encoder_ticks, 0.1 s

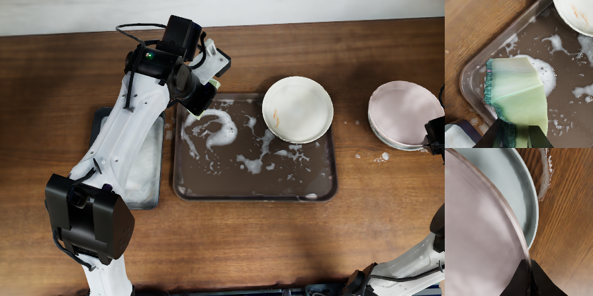R joints -39 110 82 -53 -13 38, 333 -464 81, 26 8 -96, -93 -26 -27, 3. L joints -21 114 108 -62 9 23, 427 58 183, 28 -28 -92, -70 -72 0, 17. Camera 31 25 892, 36 -1 -93, -4 -100 -1
1607,3296,2978,1442,1900,2484,3,1808,3341,3277,1342,2155,2305,17

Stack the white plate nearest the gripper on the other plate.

1576,3359,2993,1492,1864,2452,0,1808,3341,3277,1342,2155,2305,0
